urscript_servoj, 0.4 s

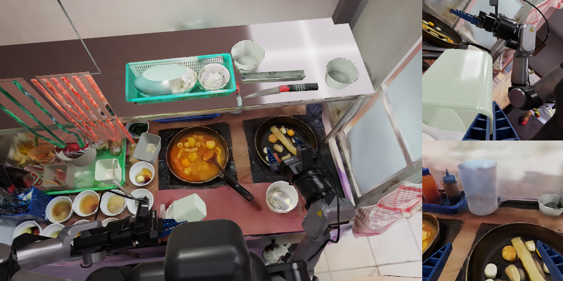R joints -8 -13 -42 -134 123 -78 65, 434 -312 148, 91 27 -31, 27 -96 -5, 101. L joints 119 128 79 -134 35 -42 38, 207 44 145, 13 -99 -3, -77 -12 63, 3. Camera 49 -47 1089, 41 -2 -91, -9 -100 -2
servoj([-0.1400, -0.2274, -0.7306, -2.3471, 2.1402, -1.3546, 1.1403]) # right
rq_move(0) # right
servoj([2.0745, 2.2262, 1.3702, -2.3420, 0.6056, -0.7324, 0.6555]) # left
rq_move(248) # left

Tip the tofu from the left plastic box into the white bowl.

servoj([2.0748, 2.2902, 1.2489, -2.2919, 0.6989, -0.8639, 0.8392]) # left
rq_move(255) # left
